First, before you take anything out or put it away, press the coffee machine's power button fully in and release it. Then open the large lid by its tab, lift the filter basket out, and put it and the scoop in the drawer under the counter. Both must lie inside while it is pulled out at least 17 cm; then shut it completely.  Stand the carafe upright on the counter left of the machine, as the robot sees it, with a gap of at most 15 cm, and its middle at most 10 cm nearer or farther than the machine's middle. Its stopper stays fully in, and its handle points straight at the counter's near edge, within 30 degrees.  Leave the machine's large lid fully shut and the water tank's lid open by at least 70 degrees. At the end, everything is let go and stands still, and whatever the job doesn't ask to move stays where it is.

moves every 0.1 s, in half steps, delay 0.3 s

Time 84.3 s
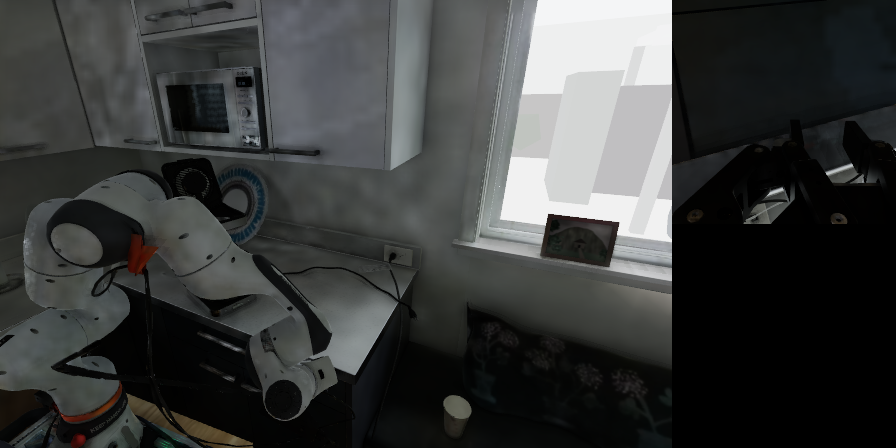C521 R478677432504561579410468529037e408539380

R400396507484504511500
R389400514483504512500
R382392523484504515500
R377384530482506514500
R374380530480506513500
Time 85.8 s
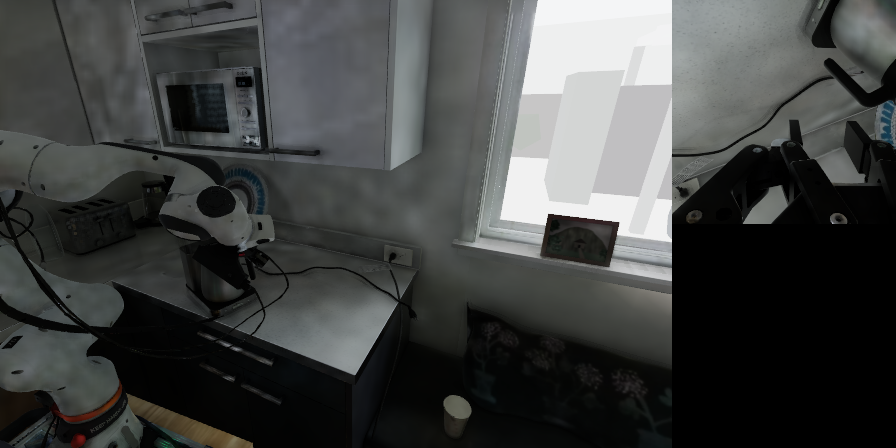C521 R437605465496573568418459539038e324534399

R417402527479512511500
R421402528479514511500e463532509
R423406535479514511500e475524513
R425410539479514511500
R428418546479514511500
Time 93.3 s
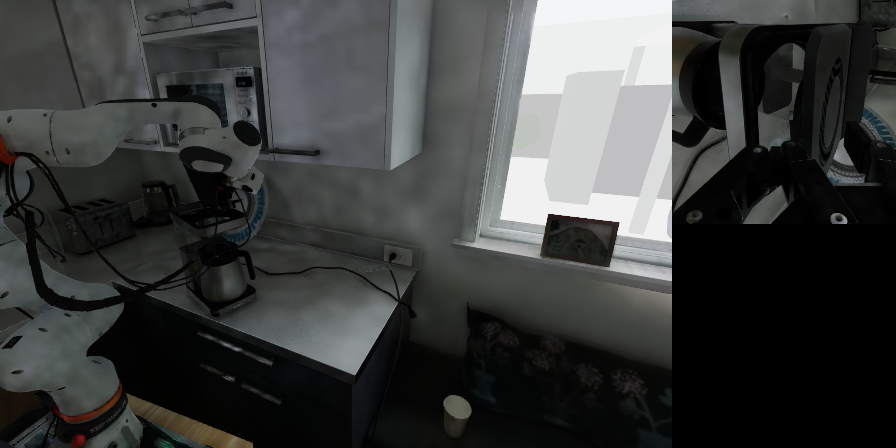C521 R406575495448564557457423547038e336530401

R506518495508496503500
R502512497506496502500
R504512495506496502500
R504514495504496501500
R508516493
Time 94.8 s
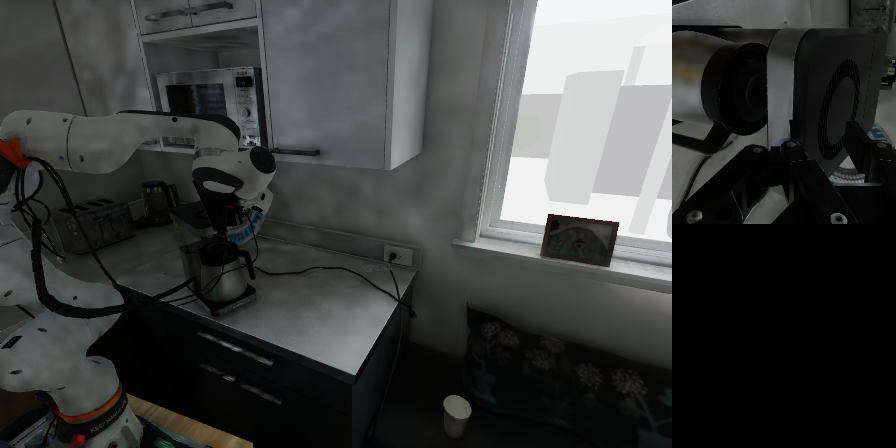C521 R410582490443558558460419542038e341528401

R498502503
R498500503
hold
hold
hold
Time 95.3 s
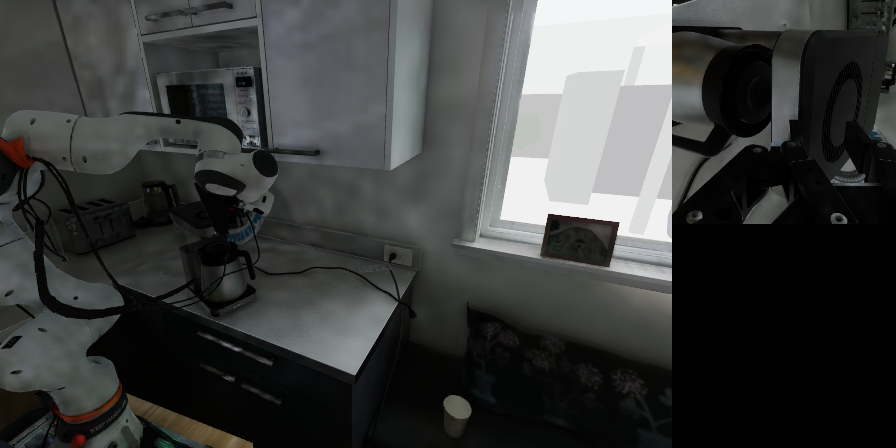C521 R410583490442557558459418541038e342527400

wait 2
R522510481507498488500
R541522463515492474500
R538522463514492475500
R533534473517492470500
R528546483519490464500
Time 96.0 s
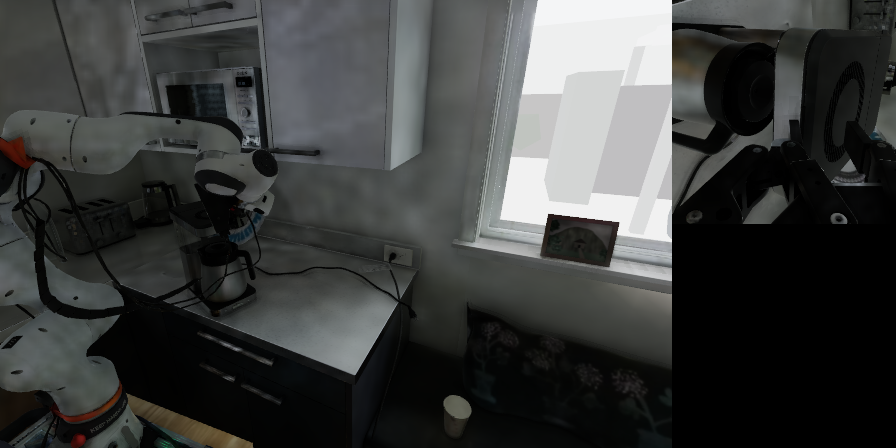C521 R412584489444559558454420538038e342527400

R522558494523486457500
R514562501522486454500
R510564507523486453500
R506562512526488452500
R506562515529488452500
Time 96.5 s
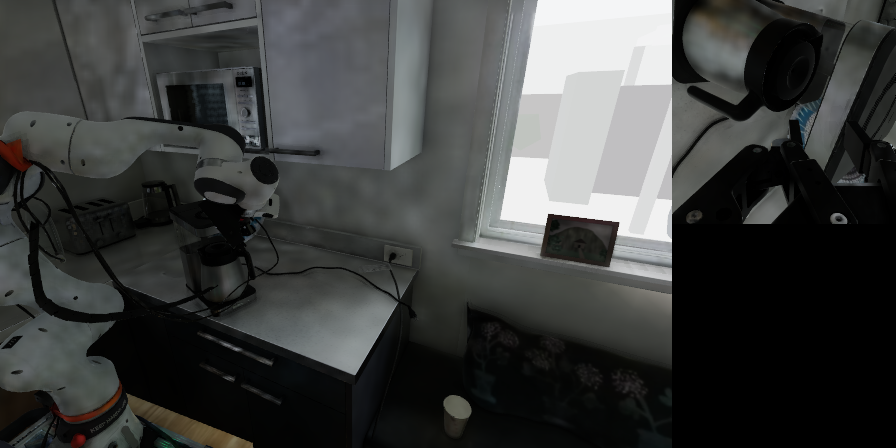C521 R418591486452563561437427525038e342527400

R508562513529488452500
R510562513529488452500
R512560511527488451500
R513560510527488451500
R513560510526488452500
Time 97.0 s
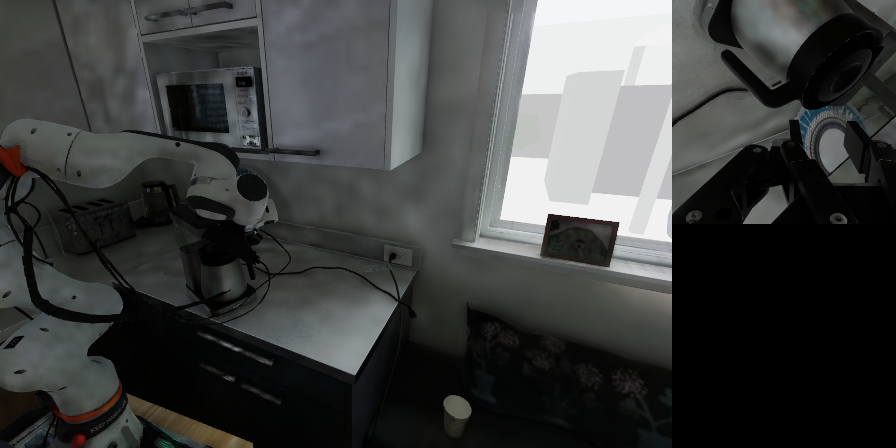C521 R421603489464565567416447507038e338529400

R513562510528488453500
R513564512528488453500
R510570517528490453500
R507570520525490457500
R505558516520492467500
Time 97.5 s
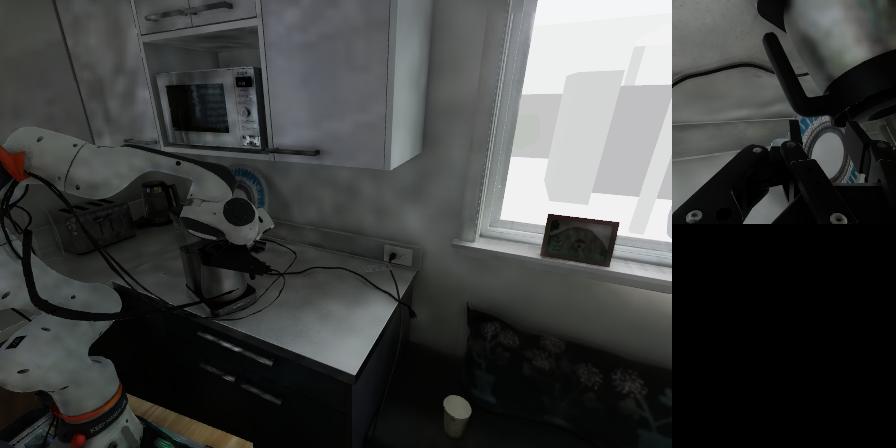C521 R424614492476563574404475490038e336529400

R504550515515494474500
R505540516513498480500
R504536515512498484500
R502532514511500486500
R503528510508500489500
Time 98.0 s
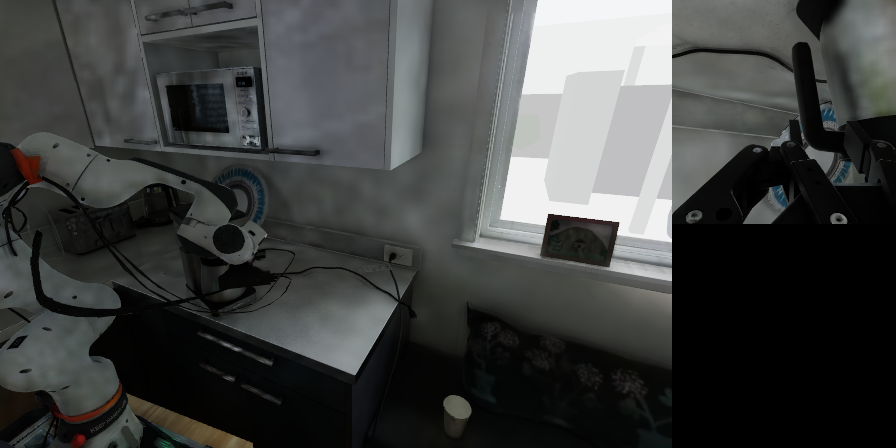C521 R424624495484557580402500481038e339528400

R504526508507502490500
R504524508507502490500
R504524508507502490500
R504524505506502492500
R504518501505504494500
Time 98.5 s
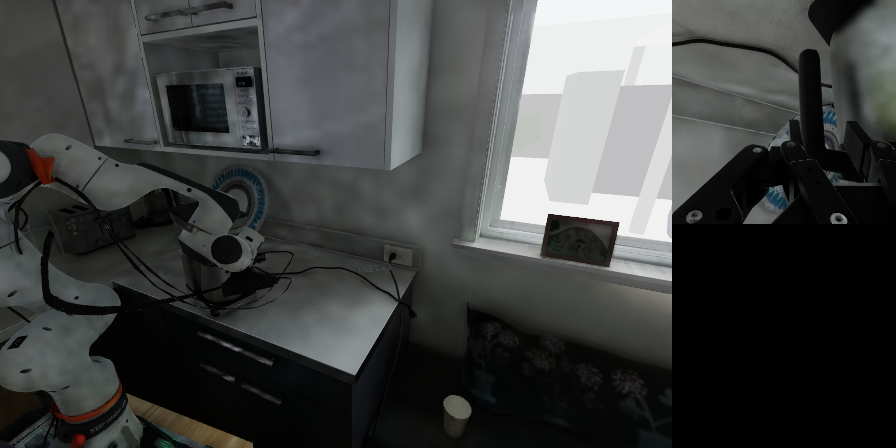C521 R423628498486555583403509478038e342528401

R506514499504504495500
R507510498504504498500e511496496
R507508498e508498496
R508506496503506500500
R508504496503506500500
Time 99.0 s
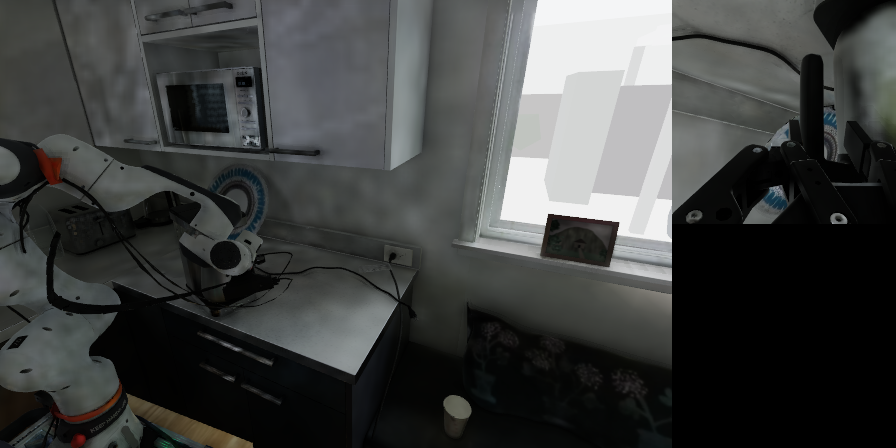C521 R423631500487553584404513477038e344527402

R506504495
R504504495
R502502497
hold
hold
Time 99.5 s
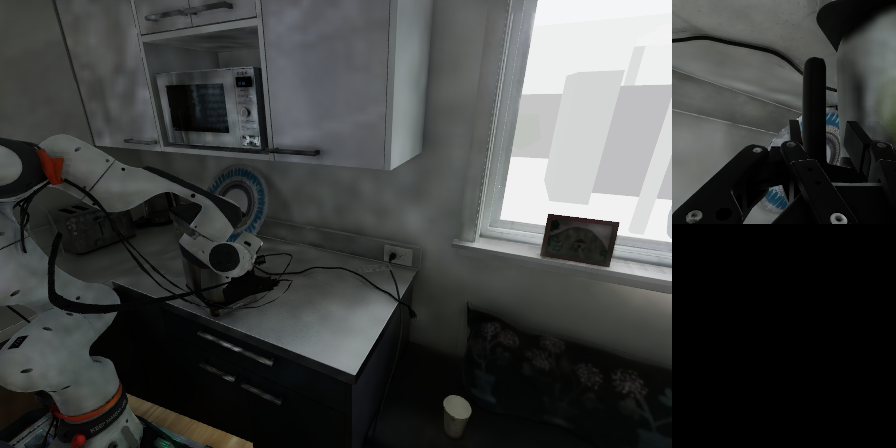C521 R423632499489553584403513479038e345527401

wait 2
R497510518
R497518530
R495522539
R497522543
R500518543
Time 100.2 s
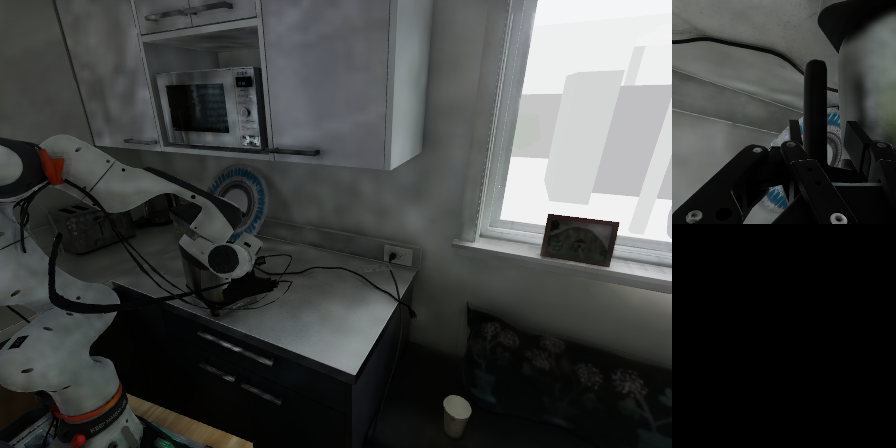C521 R423632499490552585403514480038e346527401

R503514540
R503512535502496501500
R504510531
R505508529
R506506525
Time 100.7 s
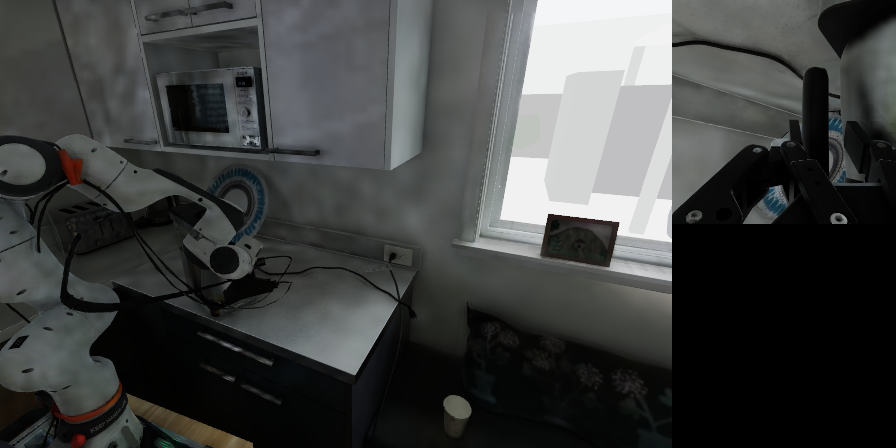C521 R422636505489553584403513479038e352526402

R504502521503516500486
R501500518506532499486
R496498512504526498488
R490500503500514497500
R498494496498506496500
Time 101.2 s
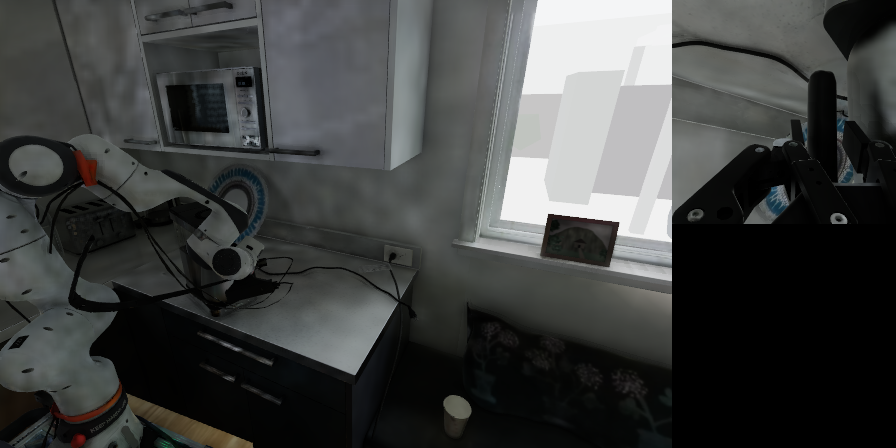C521 R423638508492551585402513483031e357526403

R501492496
R500494497500502497476
R500494497500500497476
R500494497500500497479
R500496497498500499483
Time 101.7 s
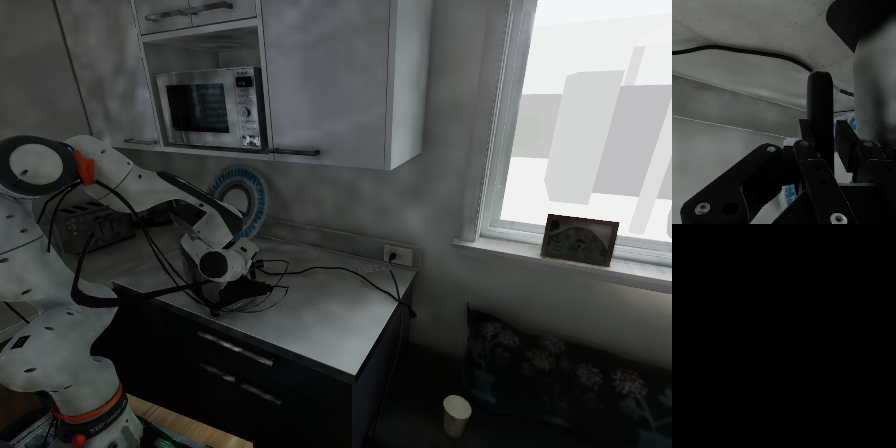C521 R422639510499550586401513492022e355526403

R500496497498500499483
R501498498500500500483
hold
hold
hold
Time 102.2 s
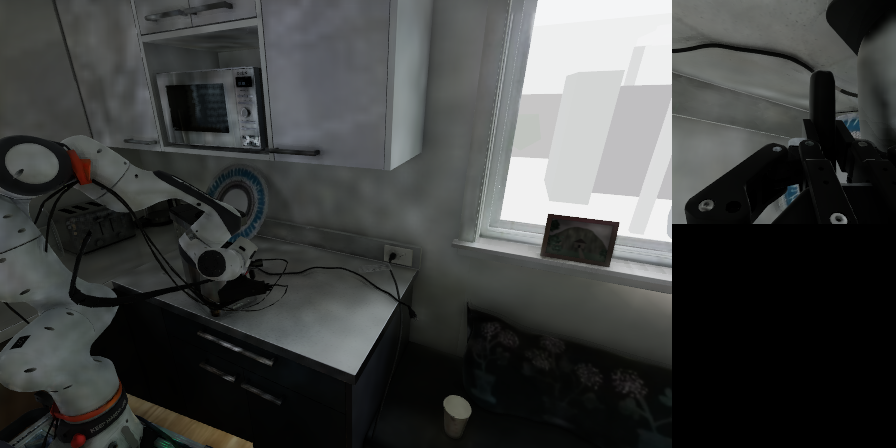C521 R422638510500551586401514492017e353526403

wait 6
R500496503
R500496503
R500496503
R511482486502504511490
R523466467503510520490
R543462447503510520490
R555462434503506512490
R559464432504502508490
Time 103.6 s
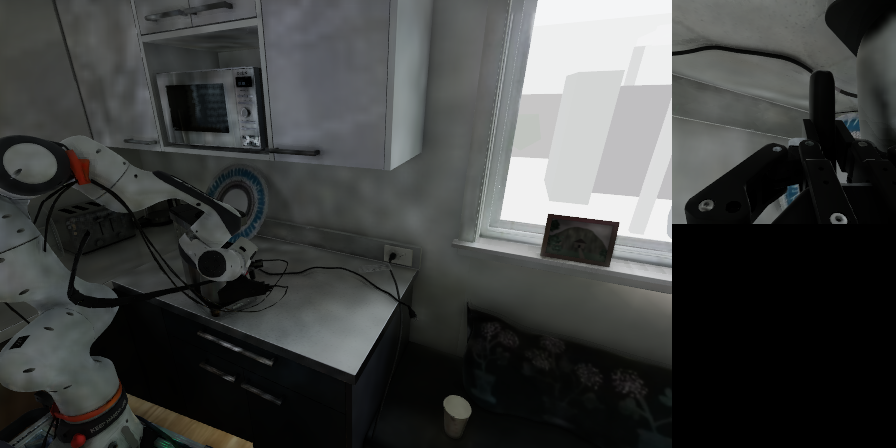C521 R422638508499551586401512492017e352526403

R560462435505502506490
R558460436505504506490
R557456438505504506490
R539460459505504506490
R537456458505508506490
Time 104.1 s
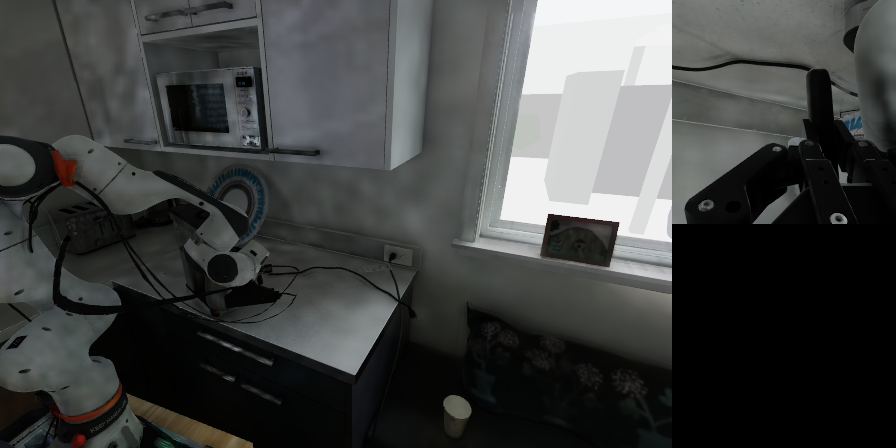C521 R433635495498552586401508493018e351526402

R537452455505510506490
R542448444504512505490
R536450452504510505490
R539424439505516506490
R542400429505522506490
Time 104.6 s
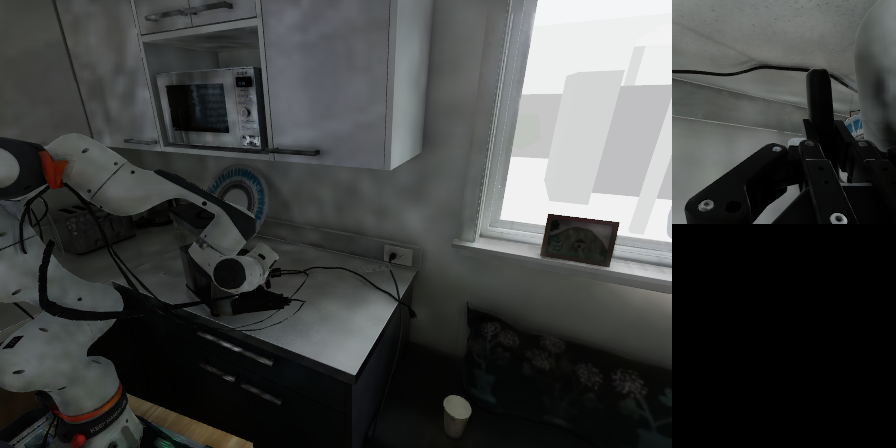C521 R442632483500552586400508496018e351526401

R529364432506530505490
R515336441505534504490
R493318457506536502490
R480356477506526502490
R472354481506528502490
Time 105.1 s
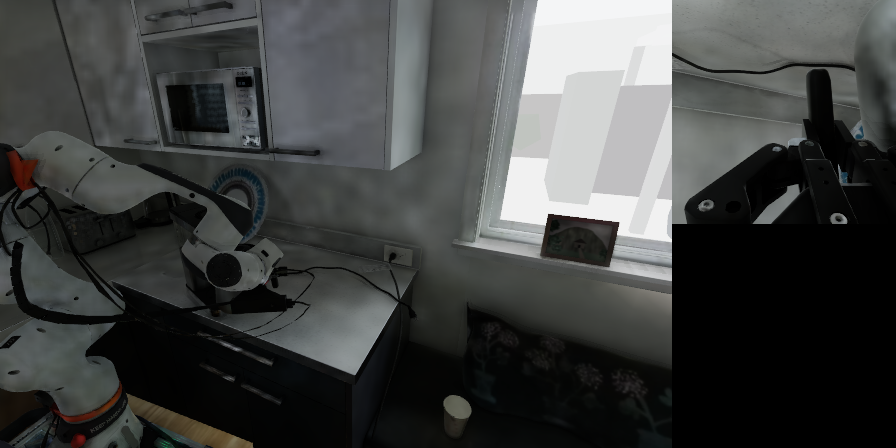C521 R451620470509552585400506507018e342528400

R471352478508530503490
R475332473508534503490
R480362483510526503490
R480352483512526501490
R483342482510528503490
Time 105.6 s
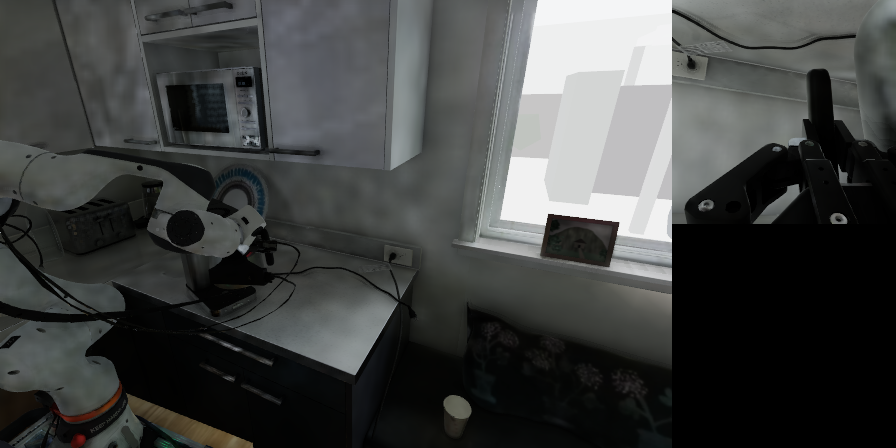C521 R451597463524553581403507524018e318539402

R485320476510532503490
R492350484512526501490
R490342483513528500490
R466350495512530501490
R442342507512534501490e452574517
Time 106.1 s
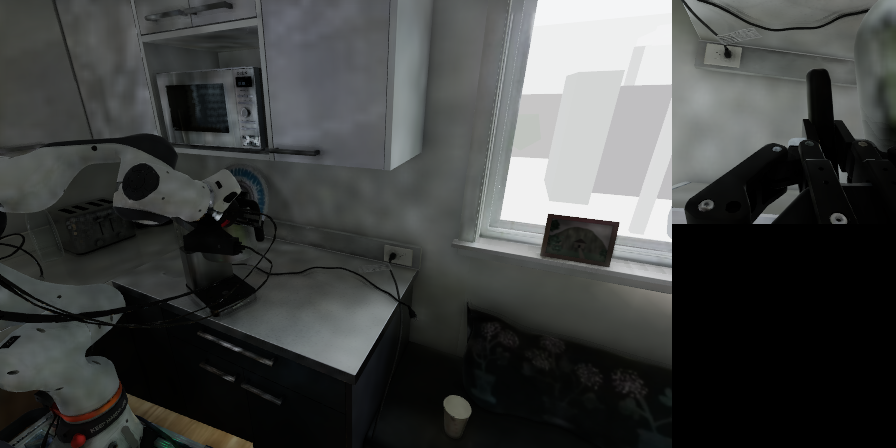C521 R447575458538554576409508540018e303551403

R448370513512526501490
R435400529513520500490
R432434536513516500490
R426450544511516498490
R438456538511514498490
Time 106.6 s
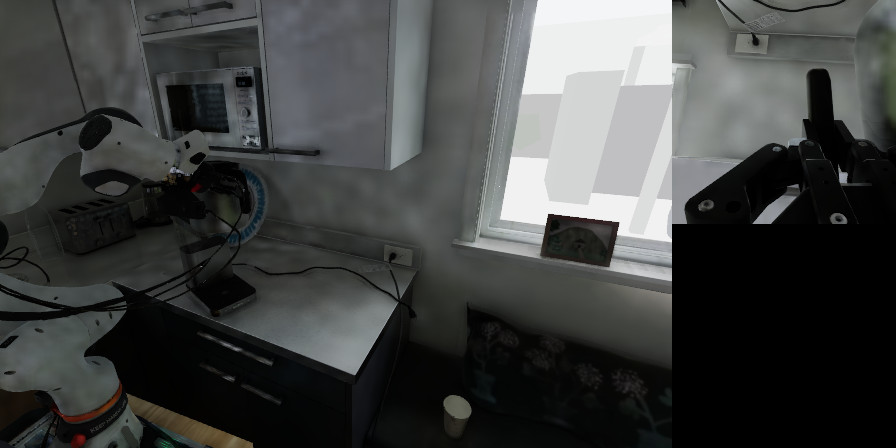C521 R440556457549554569416508554018e295563406

R431458541511512498490
R426460542514512498490e466566469
R418460546514512498490e465566456
R428458538514510498490
R426456542515510496490
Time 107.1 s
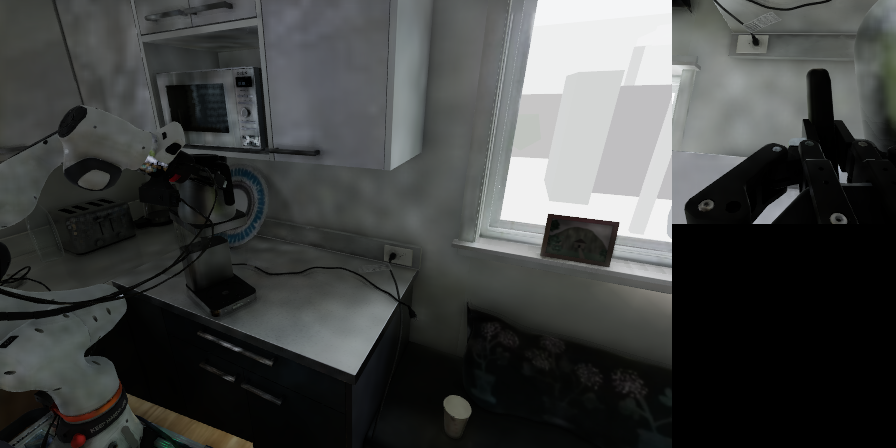C521 R428553464554554564421509560018e288577408

R426454542515512496490e478542446
R421456545515512496490e480538440
R431452541515510496490
R428446546518508496490
R427442547519510494490e490510440
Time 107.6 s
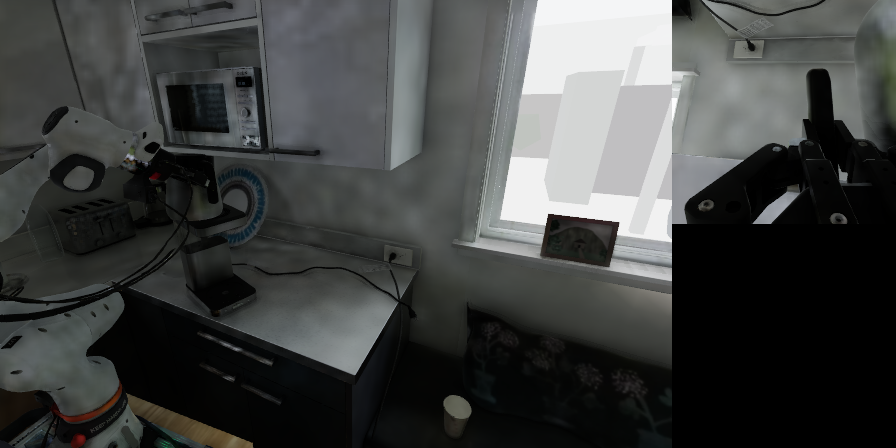C521 R414554472558556560425509565017e284589403

R422442554516512495490e493504440
R433444549516508495490
R426442552518506496490
R426442552518506496490e500484447
R421442555516510495490e501480448
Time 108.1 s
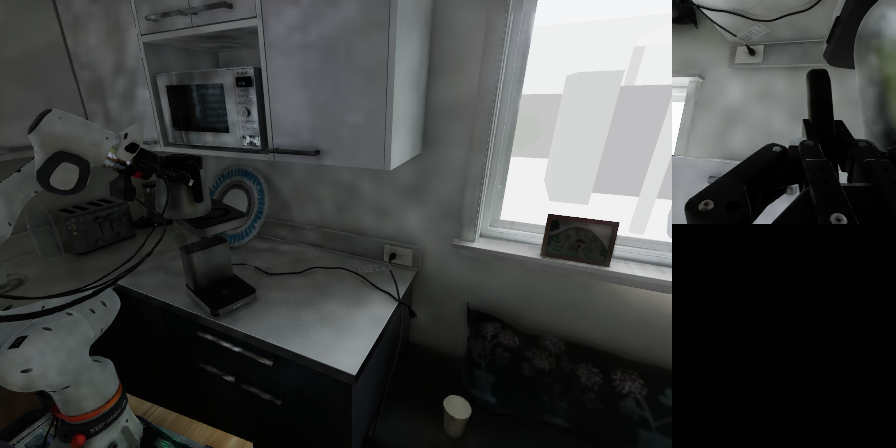C521 R401555479562555555429510570017e281596394

R430442550516506495490
R423442555518504496490
R422440556518504496490e506462459
R418440558517506498490e505458464
R427442553517504498490
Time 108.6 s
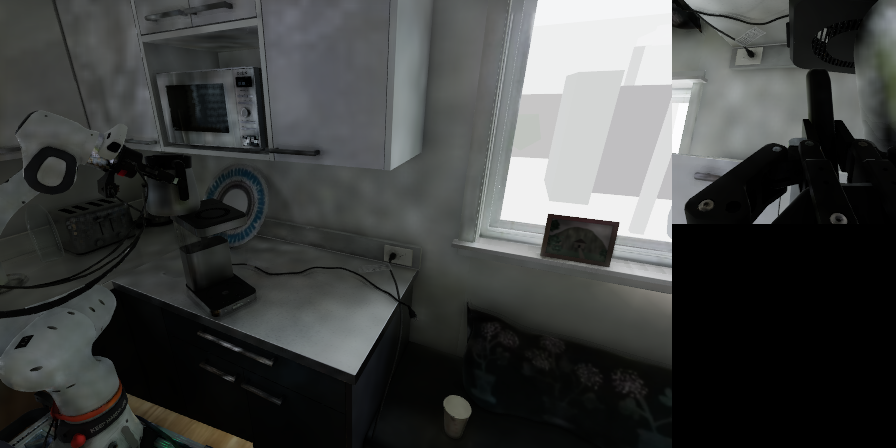C521 R386555487566555551434510575018e280599387

R423444559516502499490
R420444562516502502490e509436472
R413444565513504502490e511428476
R423446559513502502490
R418446561514498505490
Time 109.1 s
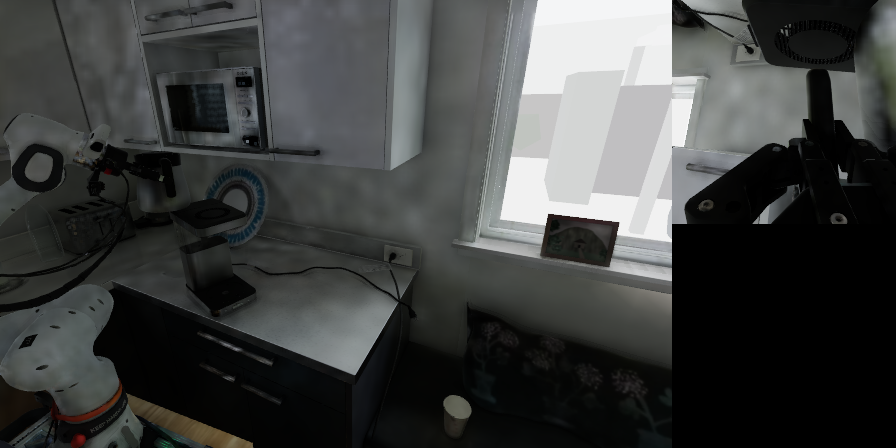C521 R375555493571552547439511579018e280599383

R416446562514500505490e514420485
R410444565514502505490e515418494
R420446560512500504490
R416450562512500507490
R413450562512502507490e516424509
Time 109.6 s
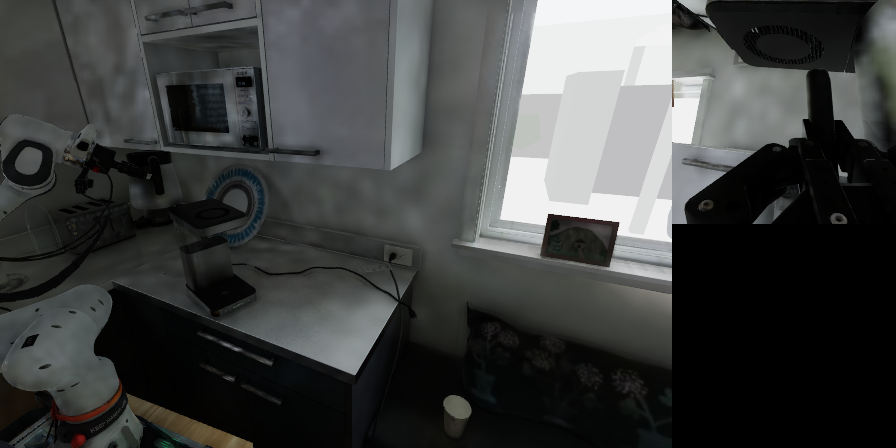C521 R362555500575550543445511583018e281596382

R408450566512504504490e516426519
R423448559512502504490
R425462559512506504490
R431476555512510504490
R428490556512514501490e511456541
